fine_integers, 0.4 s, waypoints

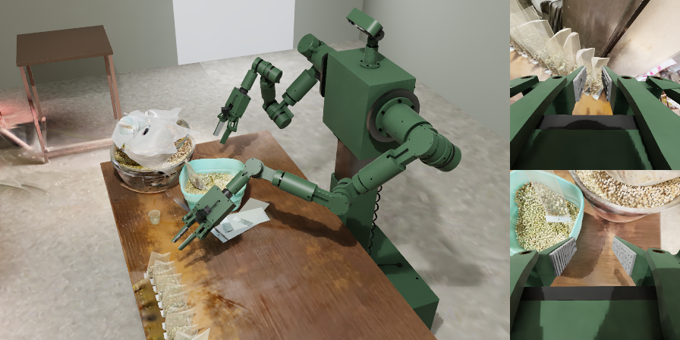R 447 -364 178, 51 5 -86, 10 -99 0, 60. L 749 189 155, 79 13 -60, 40 -85 34, 26. Camera 953 1475 1314, -28 -78 -56, -94 34 0
44729,-36404,17754,-29978,-1574,-8267,6002,74883,18931,15478,25805,8052,13313,2551

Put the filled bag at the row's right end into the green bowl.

44734,-36404,17759,-29977,-1579,-8280,6134,79009,19376,12346,25808,7932,13289,2487
